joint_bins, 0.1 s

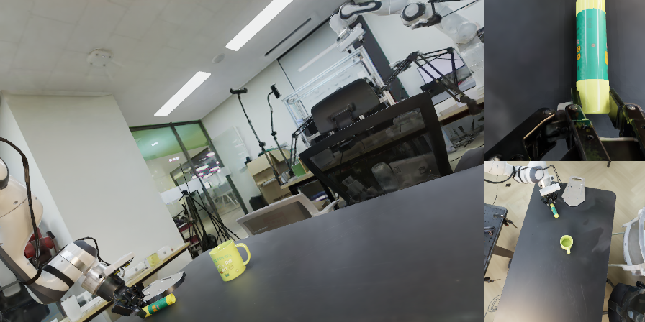R joints 44 49 2 -91 -39 128 -52, 525 397 -2, 28 -42 -86, -82 -57 1, 30. Camera 157 -518 242, 81 59 6, 54 -70 -47

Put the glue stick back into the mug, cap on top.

127 127 129 128 130 128 127 0
